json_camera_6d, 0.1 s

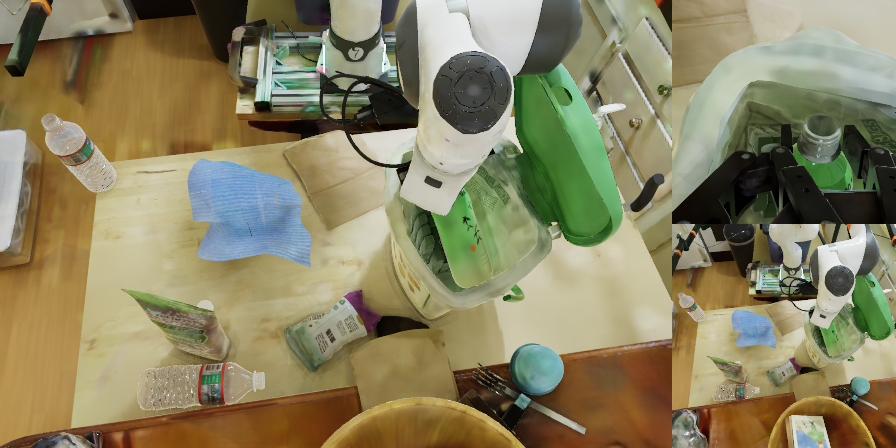R 166 -79 755, 13 11 99, 94 -33 -9, 39. Camera 822, -1 -45 -89
{"arm": {"position": [0.166, -0.079, 0.755], "rotation": [-0.315, -0.938, 0.147, 0.941, -0.329, -0.085], "gripper": 0.039}}

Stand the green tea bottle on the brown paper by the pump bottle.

{"arm": {"position": [0.168, -0.078, 0.756], "rotation": [-0.319, -0.935, 0.153, 0.938, -0.335, -0.090], "gripper": 0.040}}
